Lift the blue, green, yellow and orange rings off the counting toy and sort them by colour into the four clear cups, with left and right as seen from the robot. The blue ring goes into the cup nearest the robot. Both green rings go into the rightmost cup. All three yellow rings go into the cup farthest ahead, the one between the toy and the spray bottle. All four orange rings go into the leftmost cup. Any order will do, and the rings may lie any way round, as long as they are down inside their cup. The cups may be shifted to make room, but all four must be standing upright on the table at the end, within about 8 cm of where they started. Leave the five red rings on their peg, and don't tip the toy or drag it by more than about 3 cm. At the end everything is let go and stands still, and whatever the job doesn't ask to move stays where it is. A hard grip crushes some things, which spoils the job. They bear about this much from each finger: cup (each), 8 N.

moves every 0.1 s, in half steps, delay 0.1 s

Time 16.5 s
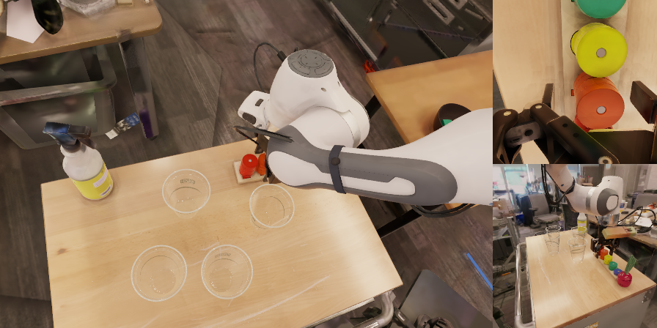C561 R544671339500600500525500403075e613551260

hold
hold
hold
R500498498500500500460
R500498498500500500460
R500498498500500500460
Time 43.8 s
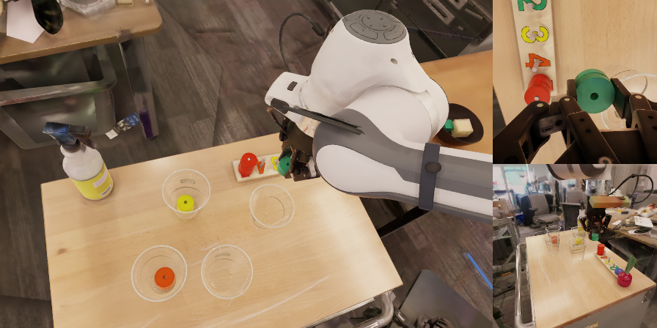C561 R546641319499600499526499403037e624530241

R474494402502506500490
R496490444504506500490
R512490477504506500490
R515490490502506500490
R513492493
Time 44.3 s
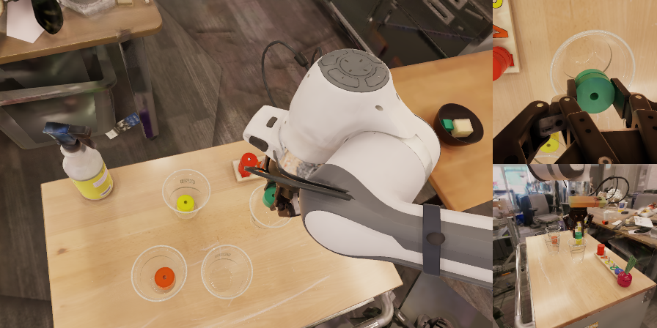C561 R541642307500600499526499403037e623527236

R511492493
R509492493
R505492493
R501496494
hold
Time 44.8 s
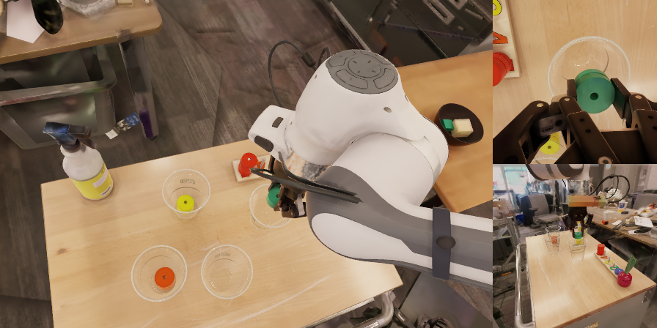C561 R543641307500600499523500403037e624526235

hold
hold
hold
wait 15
R498522502
R500548500
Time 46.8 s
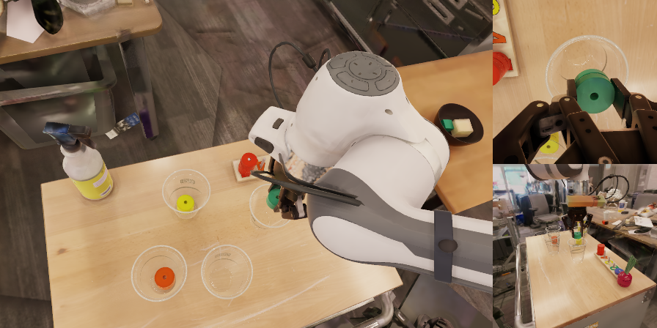C561 R543641306499600499523500403037e624526235

R500570500
R504586500
R506574499
R508558501
R510534501
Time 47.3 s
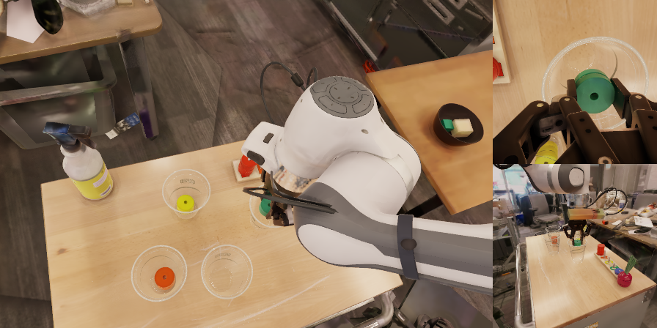C561 R542653306498600498524498403037e622529239

R512518503506500495490
R512508503506500495490
R512506501506500495490
R512504501
R512504499
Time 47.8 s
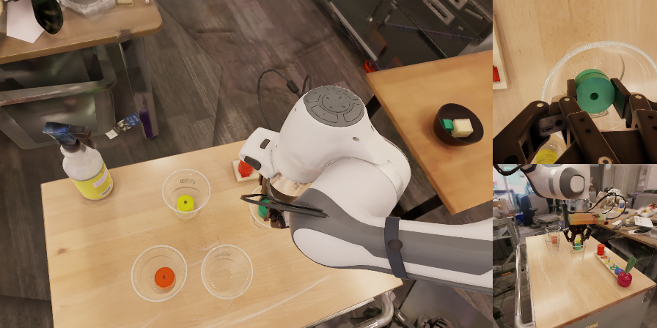C561 R542656306499600498524498403037e620531241

R512504499
R512502499
R512502499504502498514
R510502499504502498506
R508500497502502498506
R506496497
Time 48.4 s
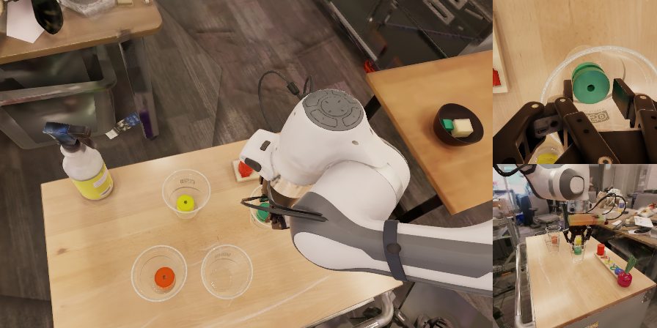C561 R542657306500600499524499403043e620531241

R504494498
R504494500
R504494500
R504494498
R504496498
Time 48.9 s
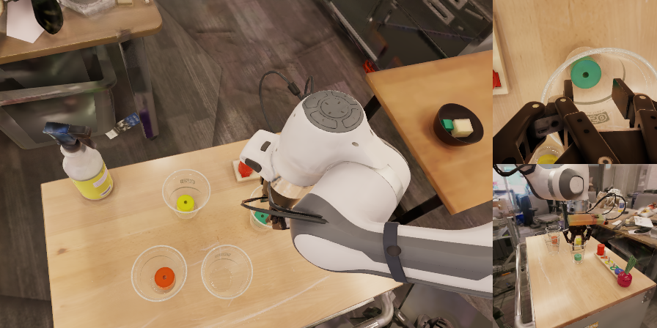C561 R543657307500600500523500403043e620531241

hold
hold
hold
R502480498
R504458496
R509412505
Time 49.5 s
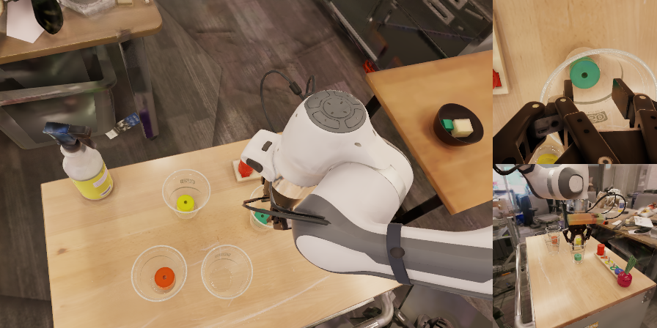C561 R543656306500600500523500403043e621530240

R511376513
R526392564501498486500
R541424609503498474500
R551470650504496463532
R551506672504496457532
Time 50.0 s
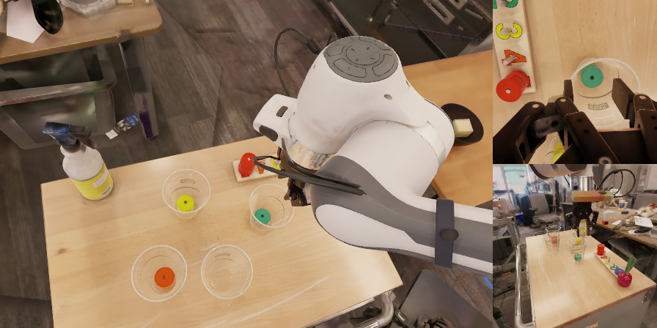C561 R550637315509599505523503403044e623527237

R547546674504496455529
R545574670504496455520
R547616630502496462511
R549646592501496468500
R546652556498496480500
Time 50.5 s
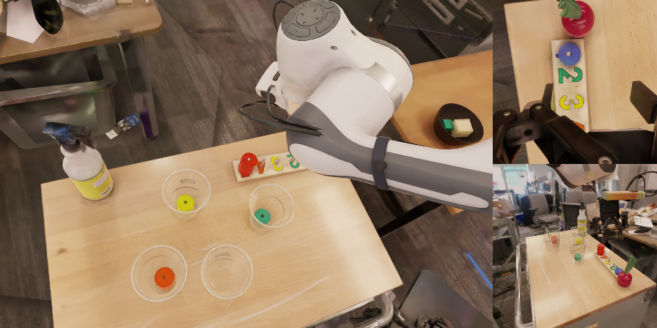C561 R564644342535593511524502403075e616540250

R542644536497498490500
R529616527
R522594522
R512562515
R501538510
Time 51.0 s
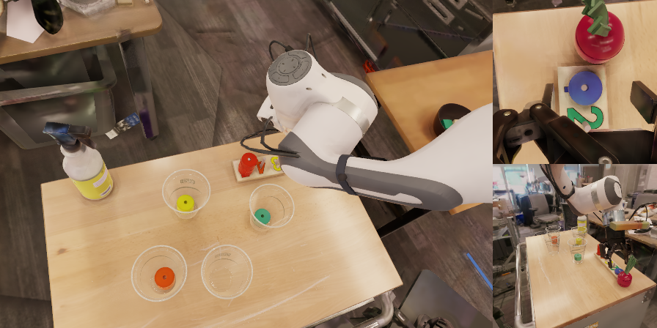C561 R573666347542590510525499403075e612550258

R495522507
R493516507
R493516507
R493516507
R494516505
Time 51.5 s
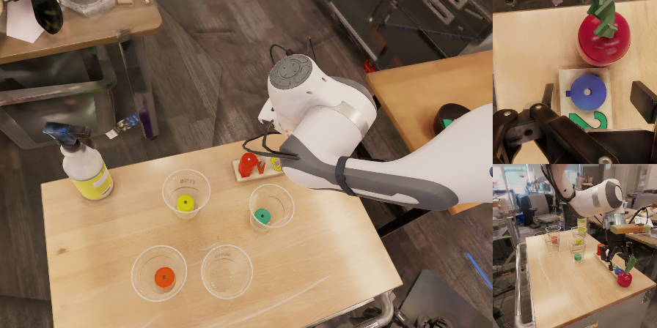C561 R574668348541590510525499403075e612551259

R494516505
R496512502
R496506502
R494500505
R494496505
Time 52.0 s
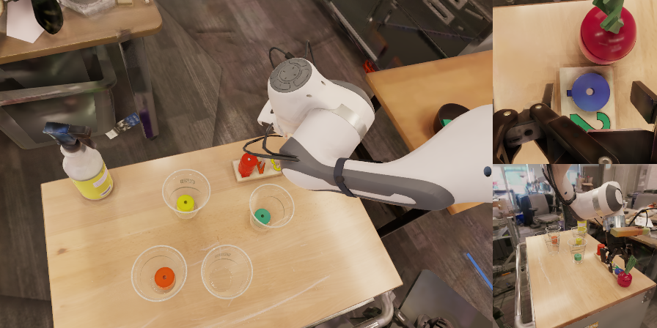C561 R574670348541591510525499403075e612552260

R496496502
hold
hold
hold
hold
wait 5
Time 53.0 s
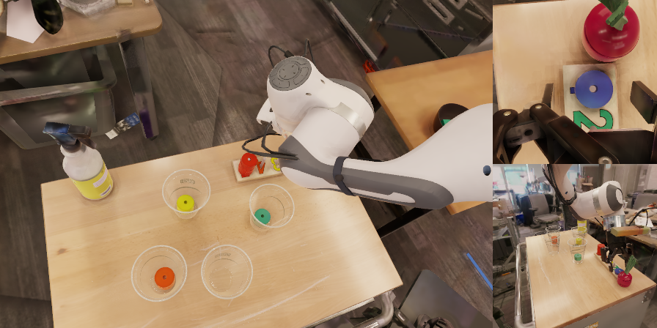C561 R573670348540591510525500403075e612552260

hold
hold
R500500500500500500460
R500500500500500500460
R500500500500500500460
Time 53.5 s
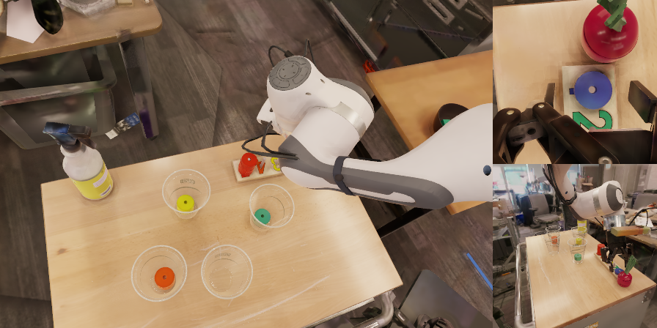C561 R573670348541591510525499403067e612552260

R500500500500500500460
R500500500500500500460
R500500500500500500460
R500500500500500500465
R500500500500500500465
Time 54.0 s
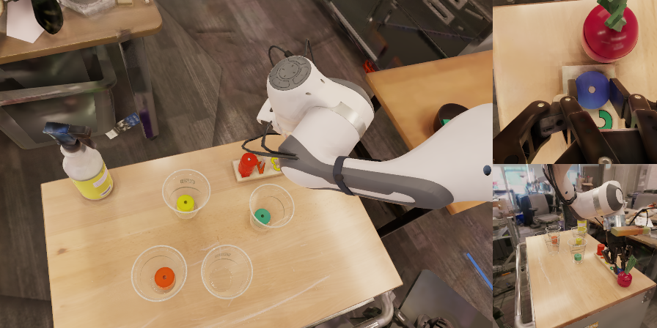C561 R573670348541591510525499403036e612552260

R500500500500500500465
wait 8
R503486494
R507474487
R499434486
R492398485
R476362476
R463342468
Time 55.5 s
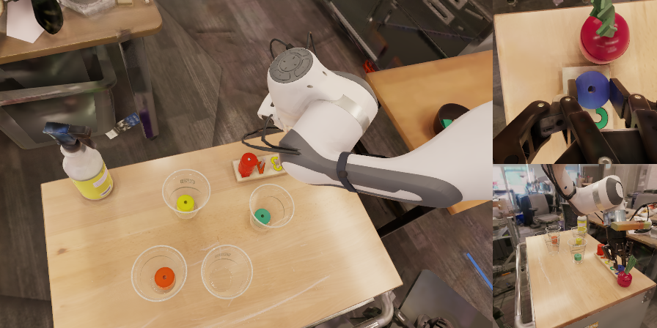C561 R572660348542590511524500403036e612548257

R441358435496498504490
R426384405495498509490
R417430376492498517490
R418466357492498521490
R424490345490500525490
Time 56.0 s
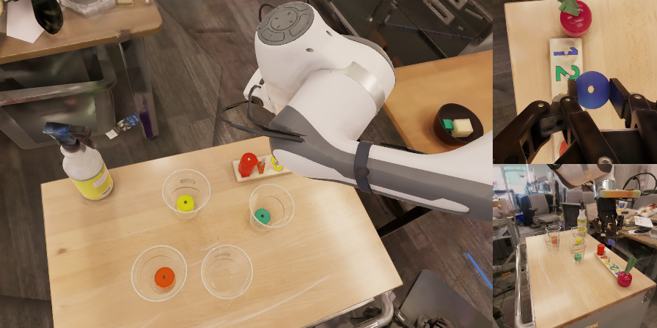C561 R557640335537593510526500403036e613540249

R428500342493502527490
R430500344493502531490
R430498344493504531490
R433494346495504531490
R433494346495504531490
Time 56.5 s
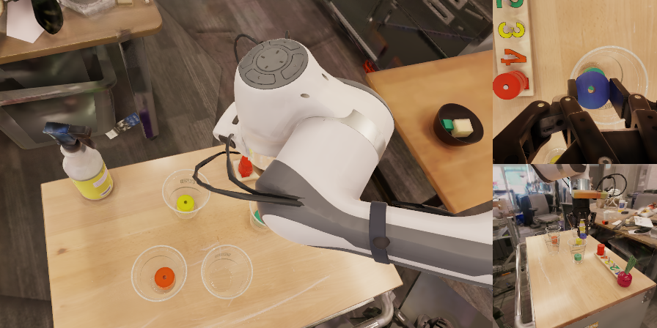C561 R541640310523597505527498404036e615533240

R433494348495504531490
R433496348495504531490
R438496357495504529490
R442496365496504524490
R469496409498504518490
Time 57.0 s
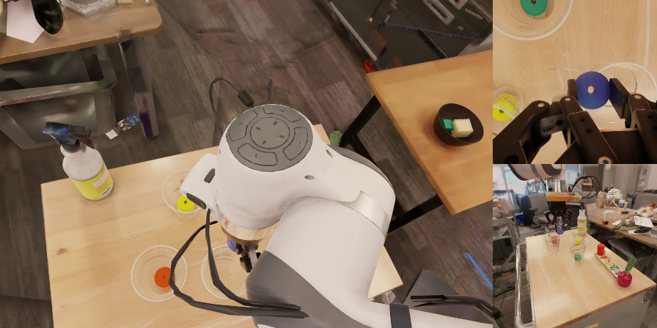C561 R524640283506600500527498404036e617528232

R491496449499504512490
R508496481501506508490
R514496495501506506490
R514496497501506506490
R514496495501504506490
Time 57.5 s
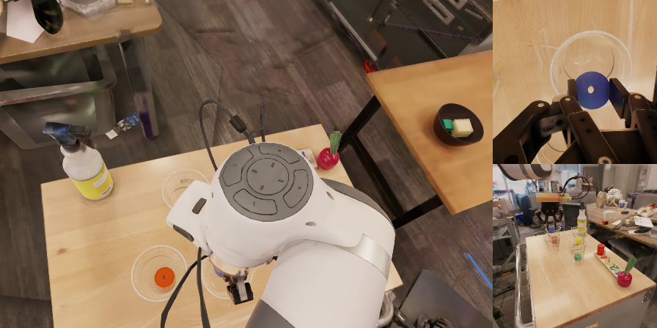C561 R520640275502600499527499404036e617526228

R514496497
R512496497
R508496497
hold
hold
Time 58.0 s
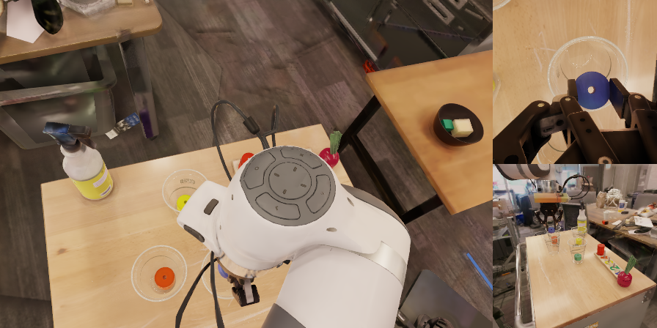C561 R522639274500600500525500403036e619524226

R496502500
R496504500
R496504500
R496504500
R496502500
R496502500
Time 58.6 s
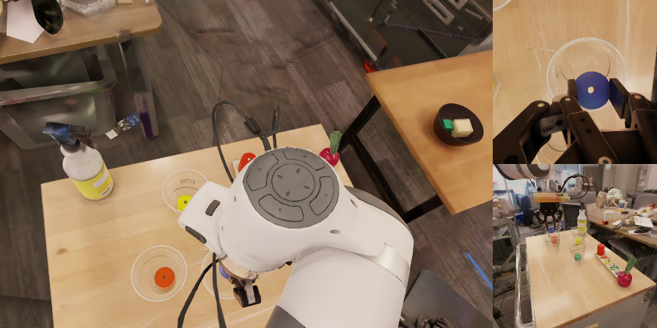C561 R522639274500600500525500403036e620524226

R496502500
R496502502
R496502502
R496502502
R496502502
R494502503
R494500503
R496500502
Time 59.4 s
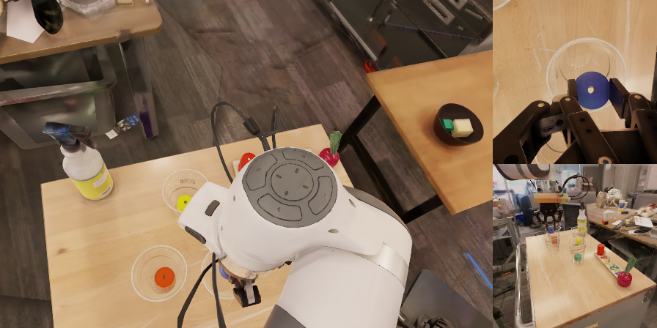C561 R522639274500600500526500403036e619524226

hold
R498526498
R498552498
R498578498
R502594498
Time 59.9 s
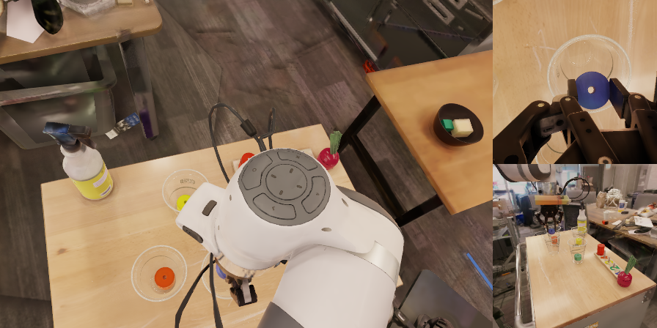C561 R521643274499600499526499403036e618526228

R504580498
R506560499
R506534499506500497490
R508518501508502497490
R508508501508502497490
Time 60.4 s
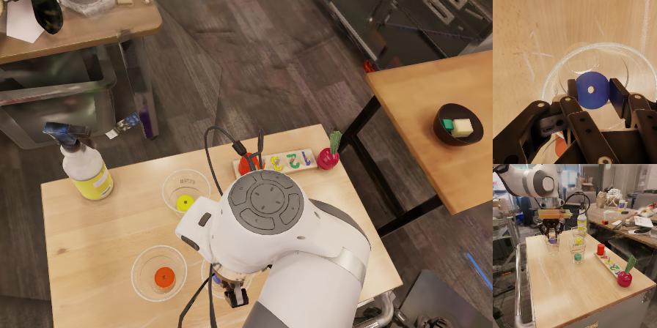C561 R520656274499600497526497404036e614530233

R508504501508502497490
R508504499508502497490
R508504499508502497490
R510504499506502497490
R510504501506502497490
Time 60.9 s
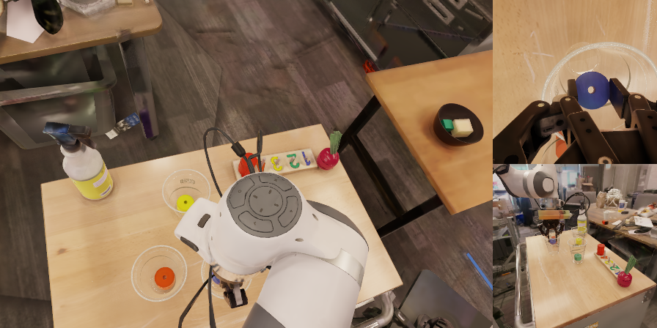C561 R520656274499600497526498404036e613530233

R510502501506502497514
R508502499506502497507
R506500497504502498507
R504498498
R504496500
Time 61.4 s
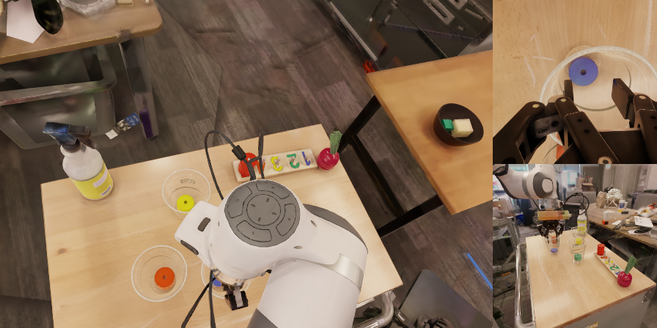C561 R521657274500600499525499403042e613530233

R504494502
R504494502
R504494502
R504494500
R504496500
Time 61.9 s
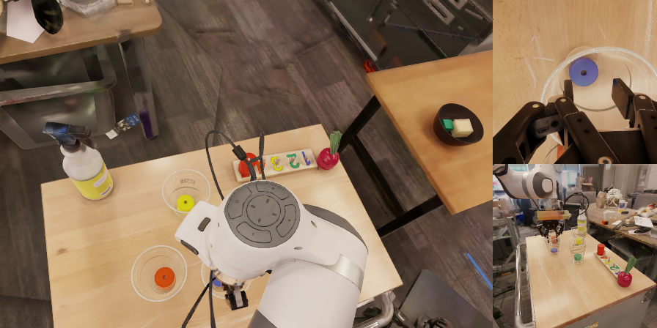C561 R521657274500600500525500403042e613530233

hold
hold
R504486498
R506474495
R506442495
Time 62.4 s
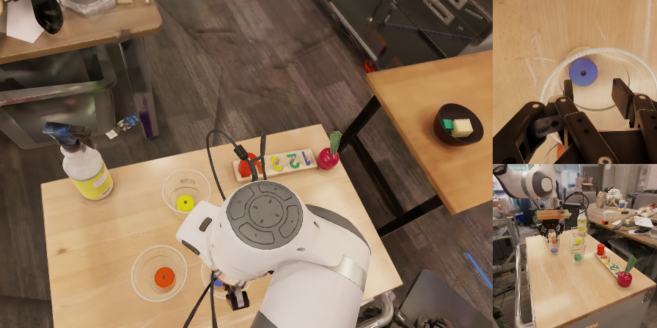C561 R521656274500600500525500403042e614529232

R508416495
R509388489
R508368483
R517372470494498501532
R526384459492496501532
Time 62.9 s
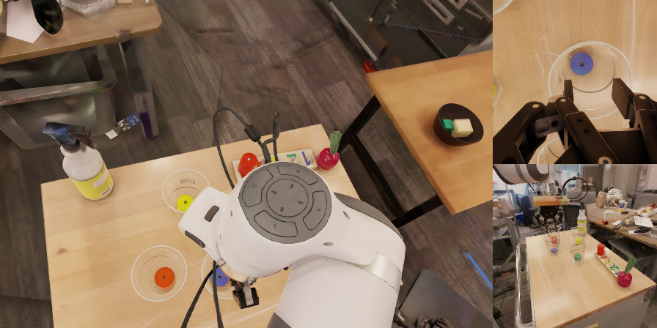C561 R522640274500600503524503403044e619524225

R523426464492496501540
R517462472492496501532
R510492481492496499524
R505504485492496499515
R501506488490498499506
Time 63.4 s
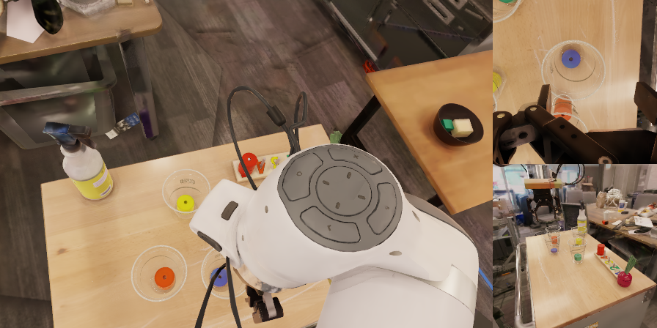C561 R526627271500600504524504403084e626520218

R499504490490498501500
R497502492492498501500
R496502496
R494502497
R494500499
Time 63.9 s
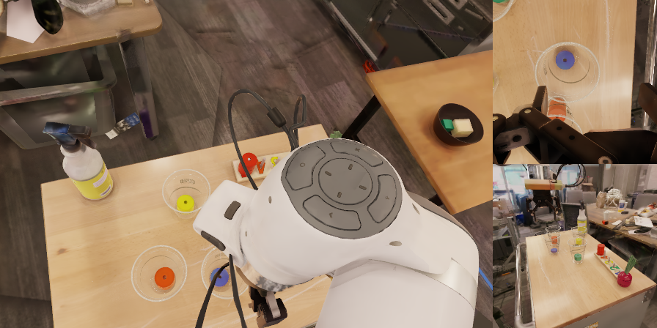C561 R526627269500600500525500403087e626520218

R494500501
R494500503
R494500503
R494500503
R496500502
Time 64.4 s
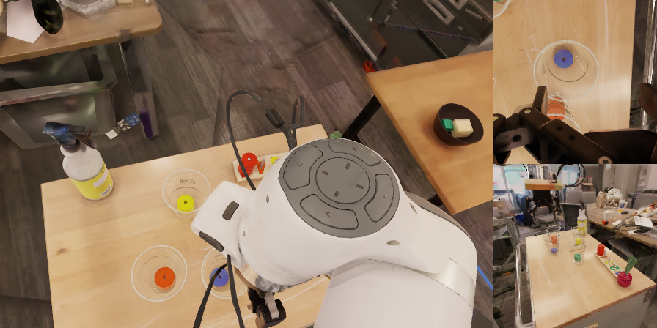C561 R526628269500600500525500403087e626520218

hold
hold
hold
hold
hold
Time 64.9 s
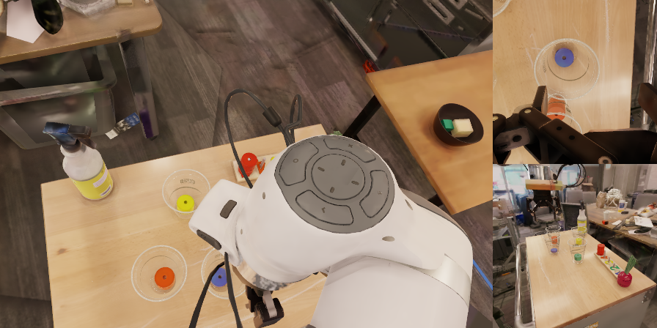C561 R525628269500600499525499403087e625520219

hold
hold
hold
hold
hold
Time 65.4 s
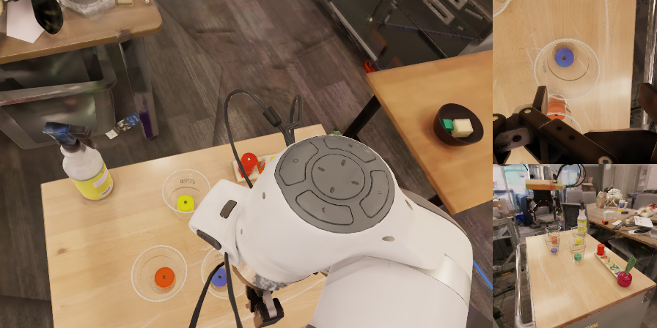C561 R525628269500600499525499403087e625520219

hold
hold
hold
hold
hold
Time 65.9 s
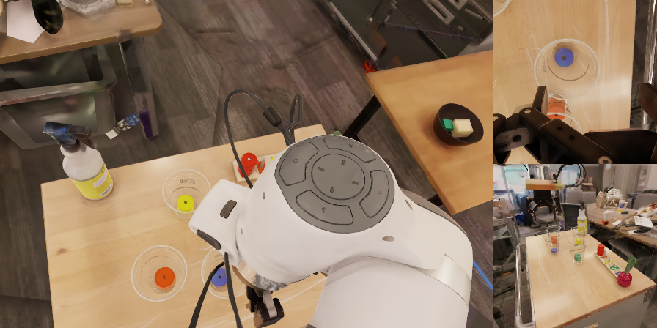C561 R525628269500600499525499403087e625520219

done
